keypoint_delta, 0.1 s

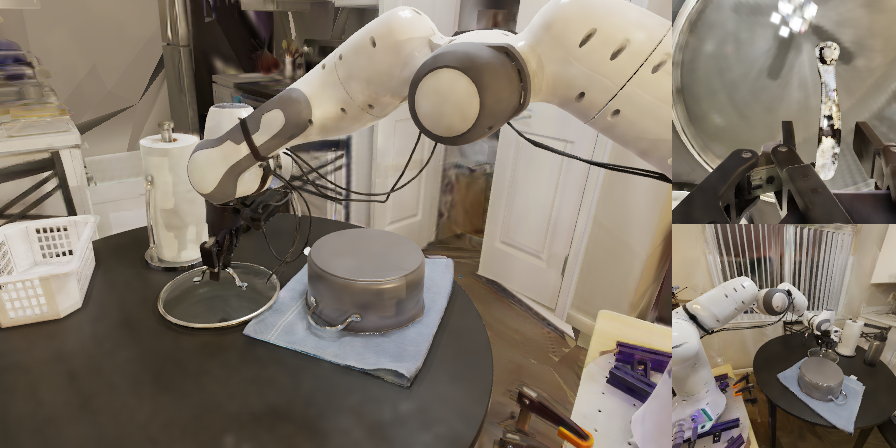R -240 473 822, -16 99 4, -25 0 -97, 45. Camera 539, 0 41 91, 100 0 0

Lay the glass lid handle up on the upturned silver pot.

R496502500495500496498500505
